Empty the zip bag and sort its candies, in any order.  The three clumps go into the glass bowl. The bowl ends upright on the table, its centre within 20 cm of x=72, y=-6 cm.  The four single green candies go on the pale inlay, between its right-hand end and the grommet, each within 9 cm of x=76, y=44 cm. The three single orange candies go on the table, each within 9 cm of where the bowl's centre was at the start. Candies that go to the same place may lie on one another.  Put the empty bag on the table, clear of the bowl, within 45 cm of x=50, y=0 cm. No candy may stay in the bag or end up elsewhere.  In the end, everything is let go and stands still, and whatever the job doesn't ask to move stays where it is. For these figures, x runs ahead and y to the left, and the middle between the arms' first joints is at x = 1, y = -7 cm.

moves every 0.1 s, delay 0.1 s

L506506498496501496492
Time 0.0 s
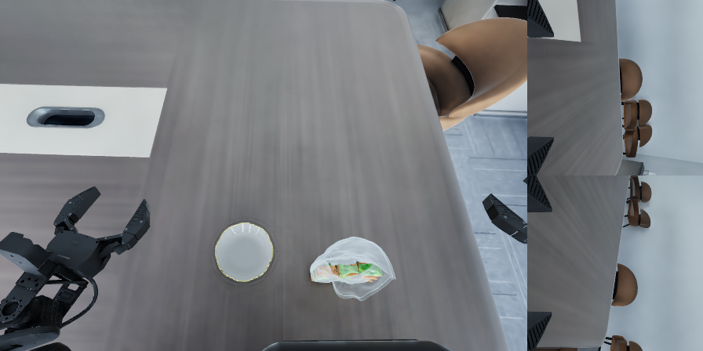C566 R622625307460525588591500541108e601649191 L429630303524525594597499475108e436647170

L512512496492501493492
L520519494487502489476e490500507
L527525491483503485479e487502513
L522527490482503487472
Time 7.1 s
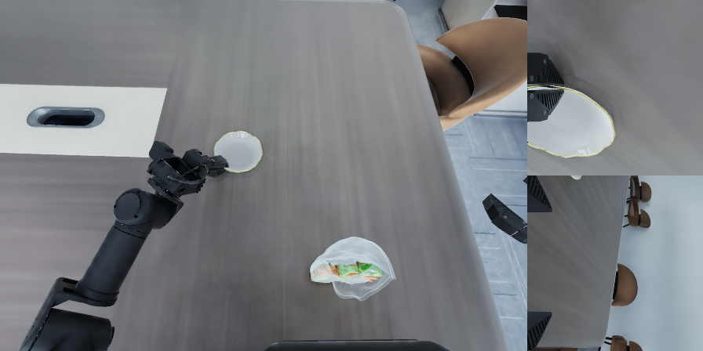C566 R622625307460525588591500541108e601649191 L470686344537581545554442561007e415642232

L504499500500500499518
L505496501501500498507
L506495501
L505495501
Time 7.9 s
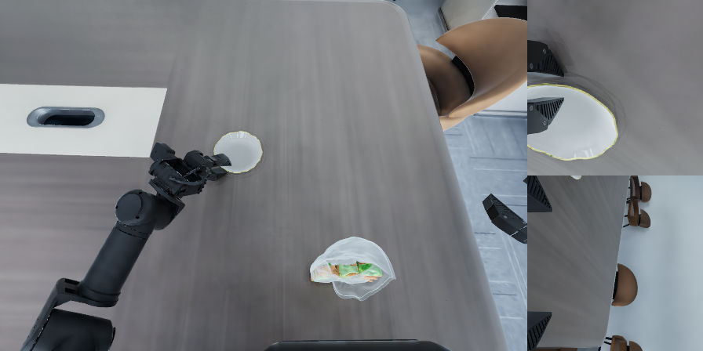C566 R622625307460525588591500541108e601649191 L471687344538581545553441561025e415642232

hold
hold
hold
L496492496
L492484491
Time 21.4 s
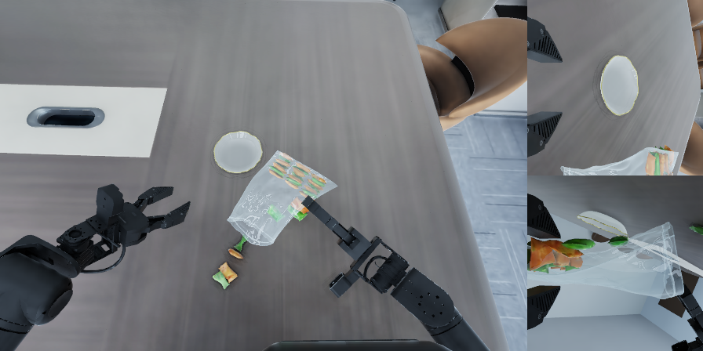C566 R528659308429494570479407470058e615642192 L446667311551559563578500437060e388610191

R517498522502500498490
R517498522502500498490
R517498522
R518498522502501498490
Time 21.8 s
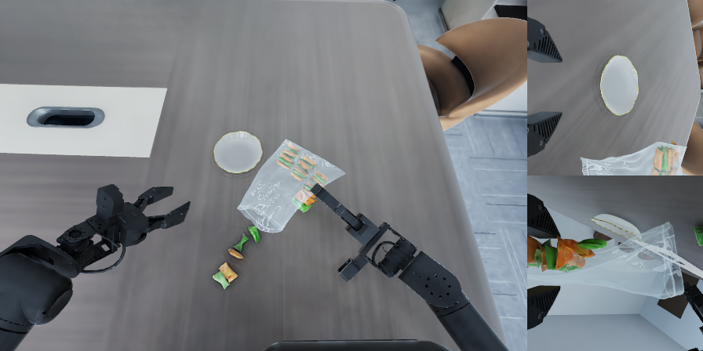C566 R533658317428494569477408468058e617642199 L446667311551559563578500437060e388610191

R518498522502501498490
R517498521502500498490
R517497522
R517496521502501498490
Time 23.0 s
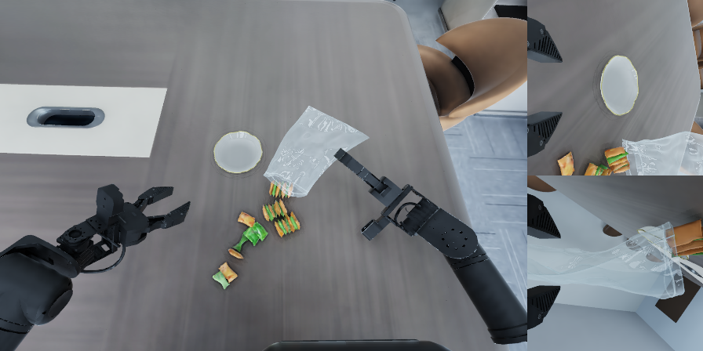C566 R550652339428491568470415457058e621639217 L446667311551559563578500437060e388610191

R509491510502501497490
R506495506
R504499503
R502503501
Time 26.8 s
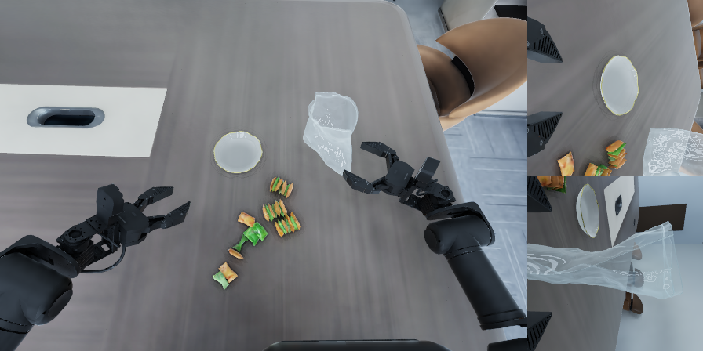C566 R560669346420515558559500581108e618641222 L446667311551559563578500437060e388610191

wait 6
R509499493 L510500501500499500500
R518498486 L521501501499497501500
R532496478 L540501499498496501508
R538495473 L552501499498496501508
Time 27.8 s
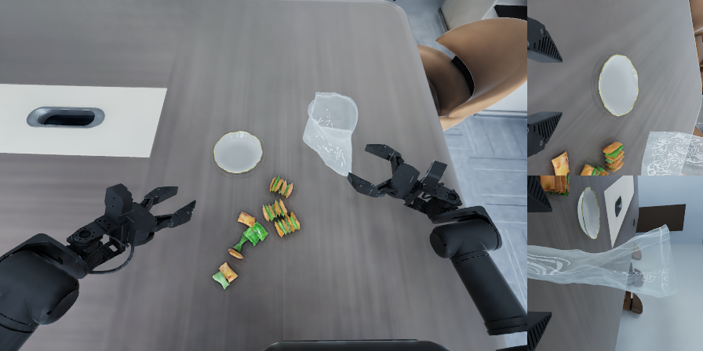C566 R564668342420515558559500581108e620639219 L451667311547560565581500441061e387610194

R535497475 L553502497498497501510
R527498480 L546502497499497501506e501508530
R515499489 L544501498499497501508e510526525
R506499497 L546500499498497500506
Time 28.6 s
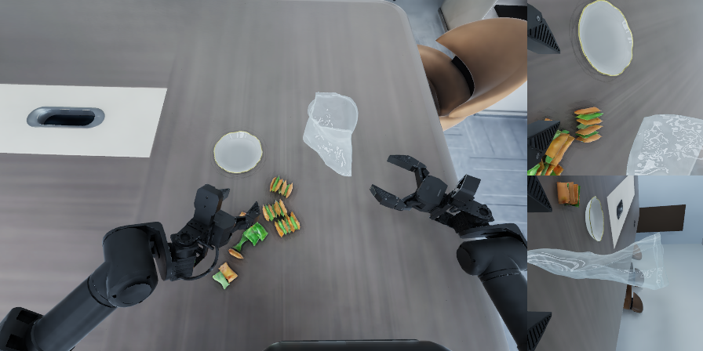C566 R577667334420516558559500581108e627635211 L490670312533565568590501456081e402635216

L549500501498496500508e557537520
L535501499498498500505e543524512
L515501501
L505501500
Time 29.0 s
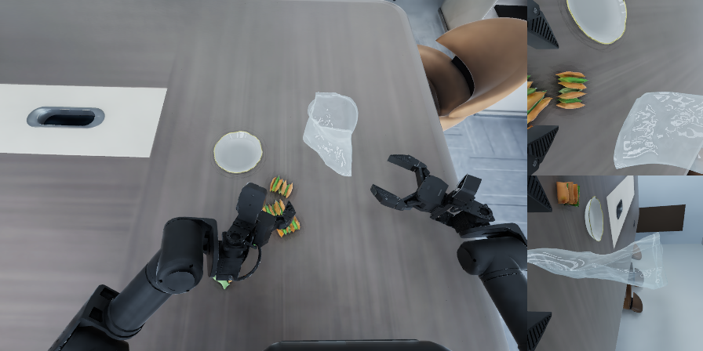C566 R577667334420516558559500581108e627635211 L508670312529567569592500461089e422649224

L499501501
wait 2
L504506511
L508510521500501500500
L514517533500502500500
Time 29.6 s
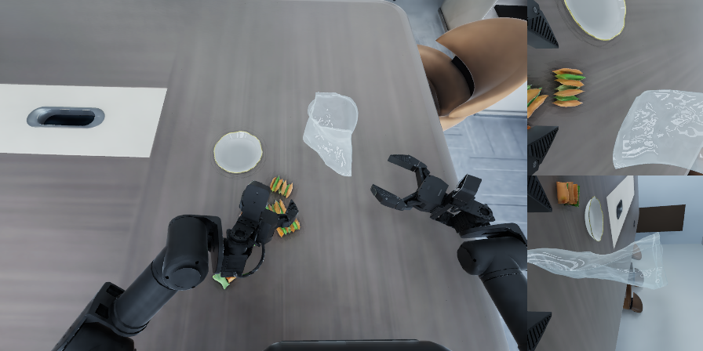C566 R577667334420516558559500581108e627635211 L510672315529567569592500461090e424650227

L517523541500503500500
L514527530
L507527518
L504522506
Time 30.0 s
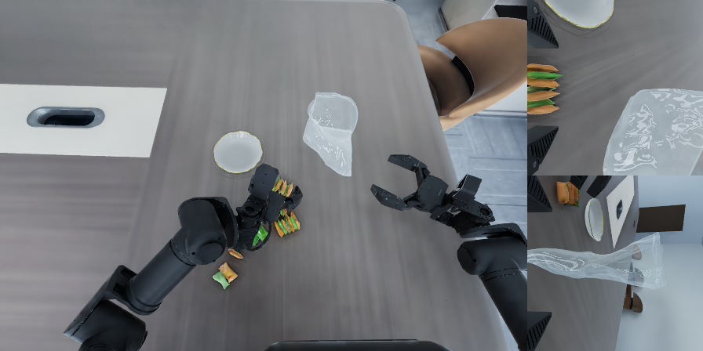C566 R577667334420516558559500581108e627635211 L515681328531566568591500458090e428649234

L502514502
L501507500499500500460
L501503499499500500460
L501500500500500500460
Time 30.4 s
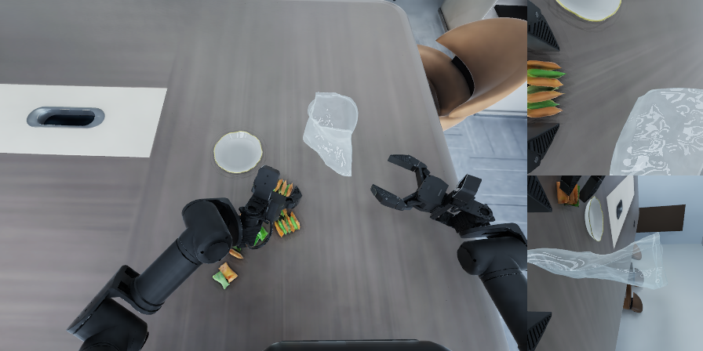C566 R577667334420516558559500581108e627635211 L516686330531567567591500458075e429649234

L500500500500500500460
L500500500500500500460
L500500500500500500460
hold
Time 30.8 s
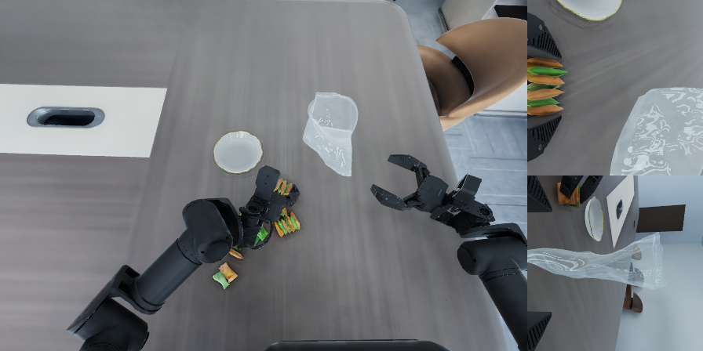C566 R577667334420516558559500581108e627635211 L516686329531567567591500458067e429649234

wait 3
L500490500
L500480500
L496464508502498500490
L492456513503496499490
L480466528506491498490
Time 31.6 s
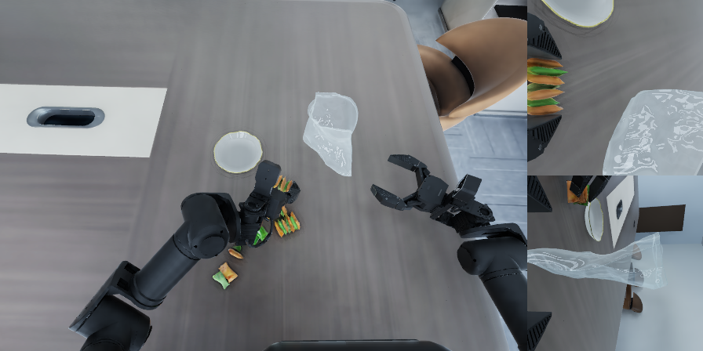C566 R577667334420516558559500581108e627635211 L515677330529568568591501460067e430649236

L468482540507486498490
L459495546507483499490e505504496
L456499550508481499490e509505496
L457501549508481498490
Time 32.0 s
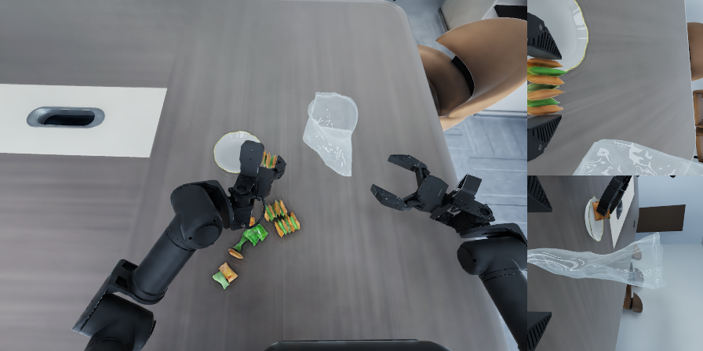C566 R577667334420516558559500581108e627635211 L501669347515559580598503479067e432649237

L456502550508482498490
L460503545507483498490
L464504540506485498490
L479515524503491499490
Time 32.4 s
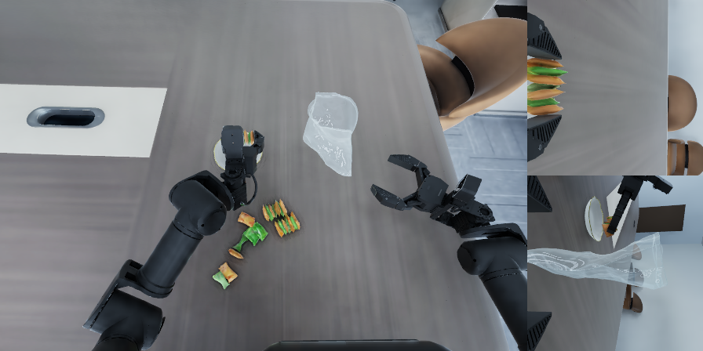C566 R577667334420516558559500581108e627635211 L484670366495549587600501505067e436650239

L489524511501496500490
L499523502
L501517499
L501507499500500500514
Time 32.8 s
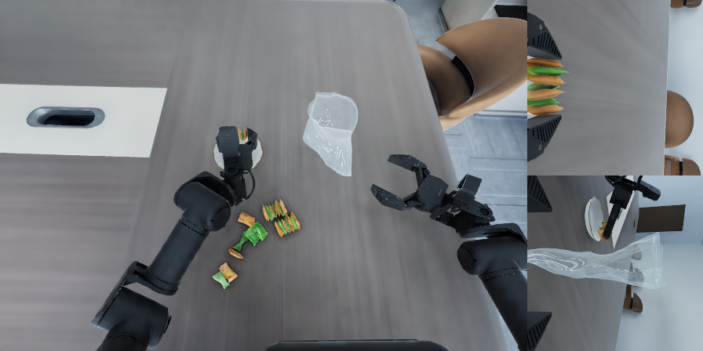C566 R577667334420516558559500581108e627635211 L479677371490547588599500511067e439650239

L500503499500500500512
L501501500500500500510
hold
hold
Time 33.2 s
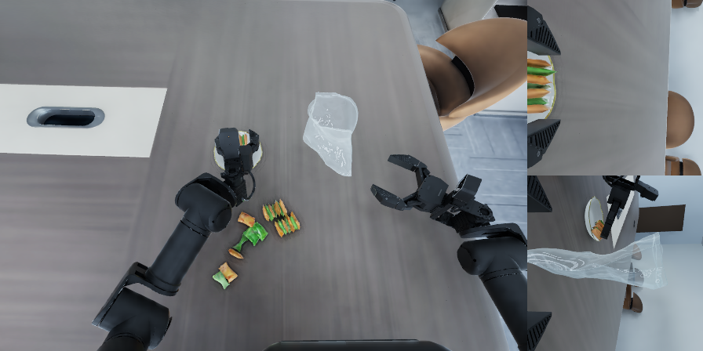C566 R577667334420516558559500581108e627635211 L479678370490547588599500511077e439651239

hold
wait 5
L500491495
L501482490
L499469480500501500500
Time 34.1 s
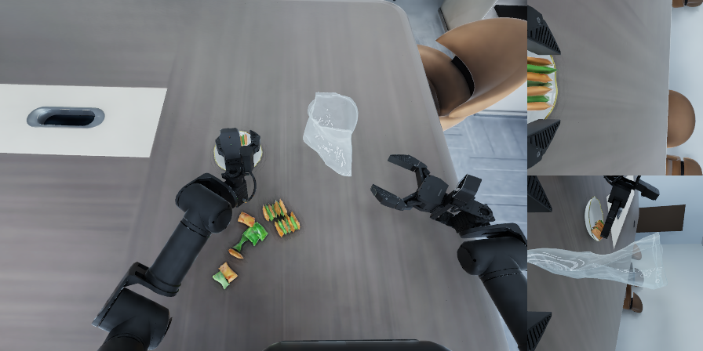C566 R577667334420516558559500581108e627635211 L480676369490547588599501511077e438651238

L499462471500502500500
L497474457499507500495
L496491445497512501495
L492503436495513502490
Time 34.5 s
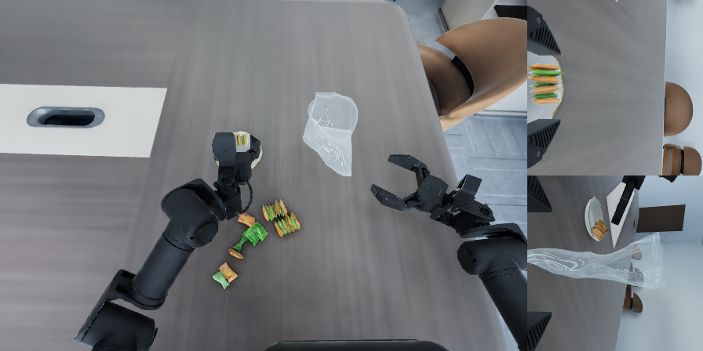C566 R577667334420516558559500581108e627635211 L481666355497550587600501503075e430650231

L494503433495514502492
L494504432495515502489
L494504431495515502492e460479452
L494505431495515502489e463472451
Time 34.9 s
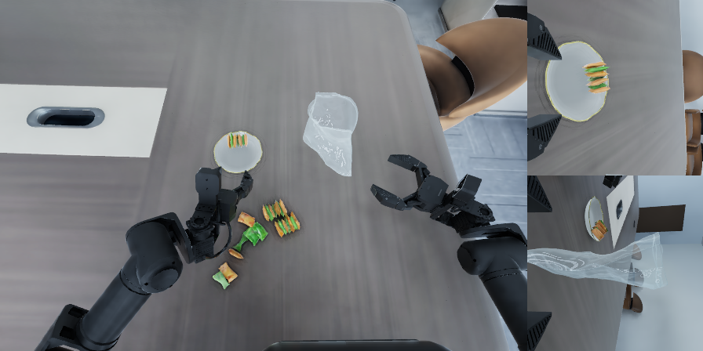C566 R577667334420516558559500581108e627635211 L479668327514556582598502482064e412644214

L494505431494514502492
L494505436495513503491
L495504442496513502494
L496505448495511502492
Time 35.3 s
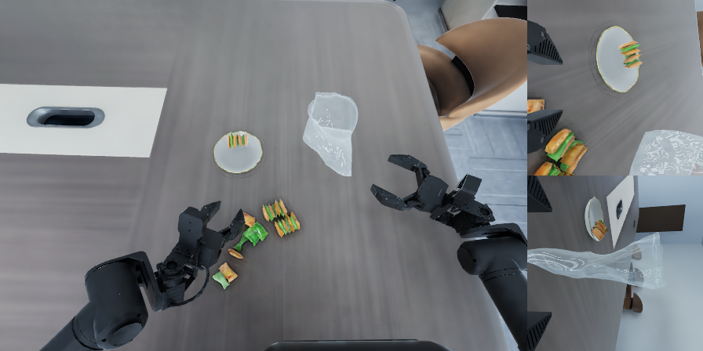C566 R577667334420516558559500581108e627635211 L478670301529562573592502462054e397629196

L495505453496509502494
L497504456496509501493
L497506454495510502495
L496503463497508502494
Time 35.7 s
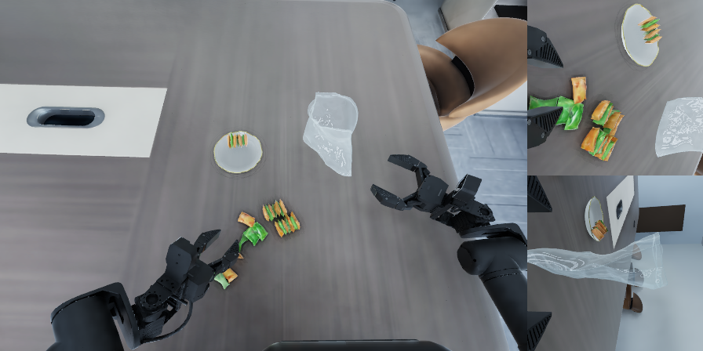C566 R577667334420516558559500581108e627635211 L478672282538567564586501449047e391613183

L497502470497505501500
L498501484
L500500495
hold
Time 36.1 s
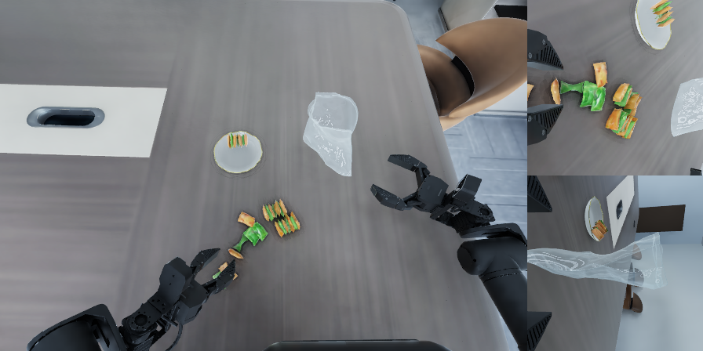C566 R577667334420516558559500581108e627635211 L477673272541569559582500443042e392606175

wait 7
L504503507
L509506513501499500500
L512510519
L516512521500498499500
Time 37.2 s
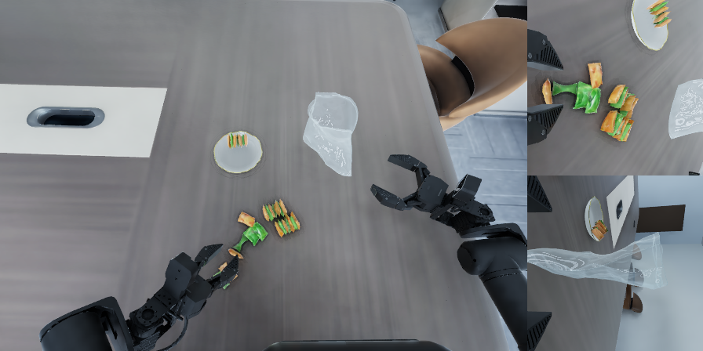C566 R577667334420516558559500581108e627635211 L479674276540569561583501444042e390609182

L515516522
L515519519e507527527
L509520514e509523515
L506520510
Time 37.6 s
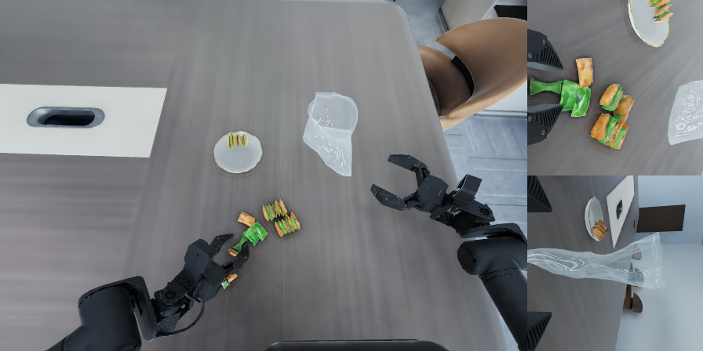C566 R577667334420515558559500581108e627635211 L485681284540568562584501445042e391619193

L503517503
L501513501
L500506500499499500460
L500503500499499500460
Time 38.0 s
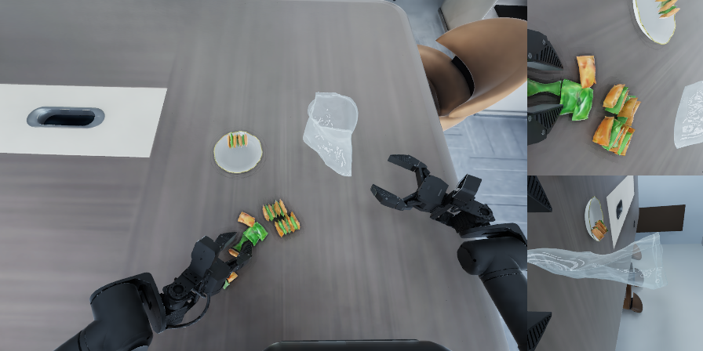C566 R577667334420515558559500581108e627635211 L486686286540568561584501445037e393623194

L501501500500500500469
L501501500500500500479
L500501499500500499479
L500501499499500499479
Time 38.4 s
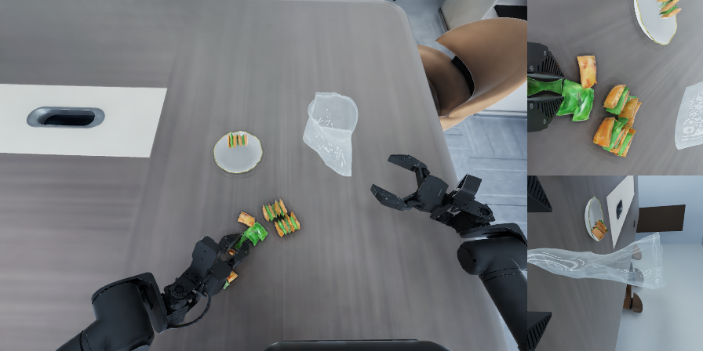C566 R577667334420515558559500581108e627635211 L486686286540568562584501446022e394624194

L498502500
hold
hold
hold
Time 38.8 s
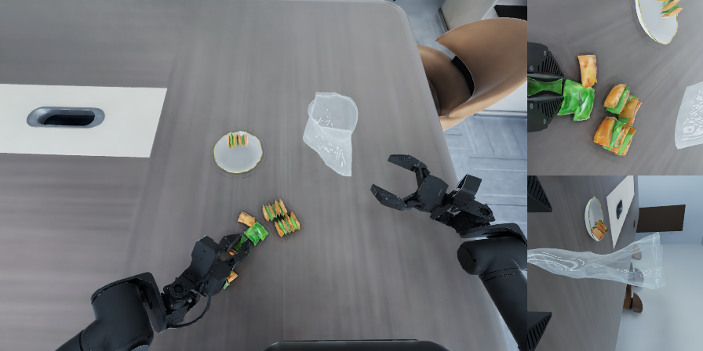C566 R577667334420515558559500581108e627635211 L486687286540568561584500446022e393624194

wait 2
L500490500
L500479500
L495468509502498500490
L488464517502497500490
L474476534503494500490
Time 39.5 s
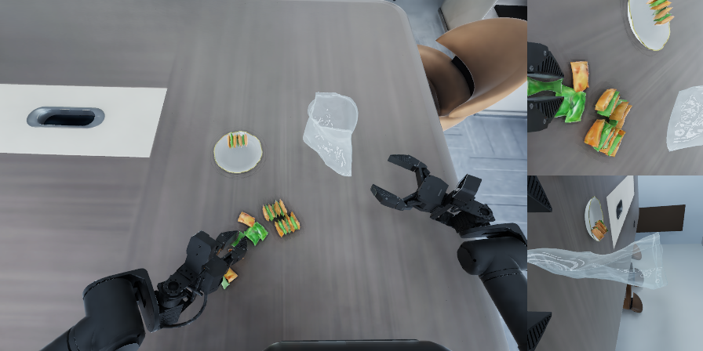C566 R577667334420515558559500581108e627635211 L484679287539569561585499448022e392621196

L463488548505491500490
L457497552504489500490
L457498553503489500490
L456498555503489500490
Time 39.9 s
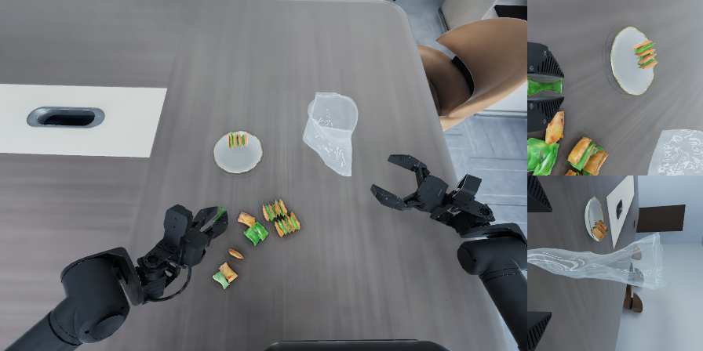C566 R577667334420515558559500581108e627635211 L469675305530566569591501458022e391621199

L456498555503489499490e509518513
L458499553503489499490e512520515
L458498554503488499490
L458498554503489499490
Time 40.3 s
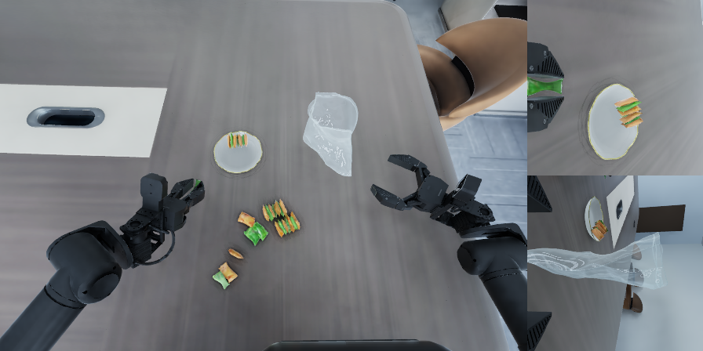C566 R577667334420515558559500581108e627635211 L450675326519563575596502474022e394626205

L458498553503489499490
L458498553503489499490
L459499553503490499490
L459499553503489499490
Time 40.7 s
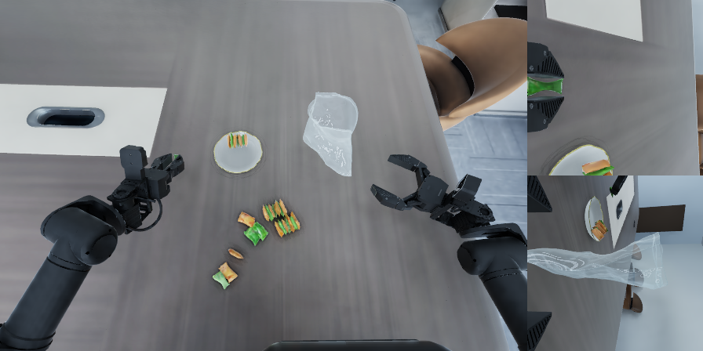C566 R577667334420515558559500581108e627635211 L432674347507560580599502489022e398631216

L459498553503489499490e521511536
L460498554503490499490
L459498554503489499490
L459498554503489499490
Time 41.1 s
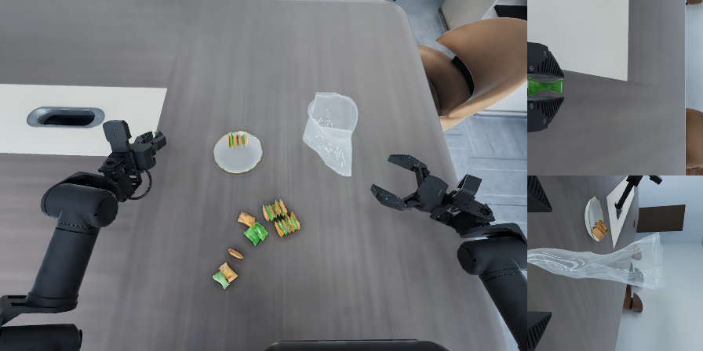C566 R577667334420515558559500581108e627635211 L413675368495557582600502505022e406634231

L461498553503489499490
L464500547503490499490
L469502542502492499490
L481513525501495499490
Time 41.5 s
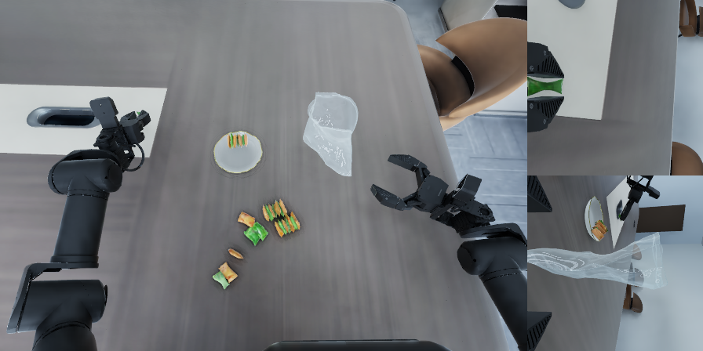C566 R577667334420515558559500581108e627635211 L397675388483553583598501520022e414631248

L493520513
L499522503
L501514501
L502505502500500500514
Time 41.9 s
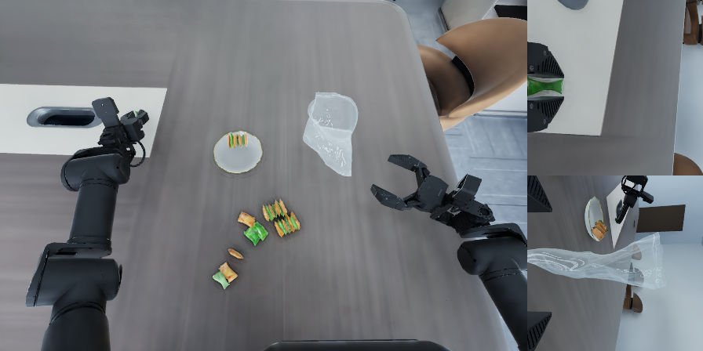C566 R577667334420515558559500581108e627635211 L392682392480553583597500523022e420628256

L503501502500500500514
L503498502500500500512
L502498501500500500506
L503497502
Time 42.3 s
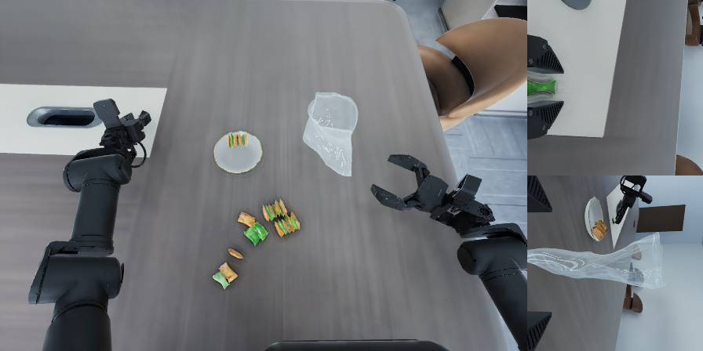C566 R577667334420515558559500581108e627635211 L392684392480554582597500523034e421628257

L503497502
L502498501
L502499501
hold
